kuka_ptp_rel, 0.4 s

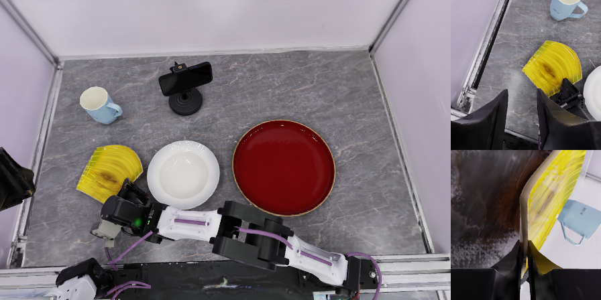R joints 73 142 101 2 23 -81, 264 260 28, 55 59 -59, 31 51 80, 6. L joints 21 47 73 -61 0 0, 202 381 305, 76 29 -59, 35 -94 -1, 33. Camera 11 -26 848, 39 0 -92, -3 -100 -1

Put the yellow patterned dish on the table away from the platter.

R: PTP_REL {A1 0.16, A2 1.76, A3 0.36, A4 1.63, A5 0.28, A6 0.23}
R: GRIP(0.0)
L: GRIP(32.4)
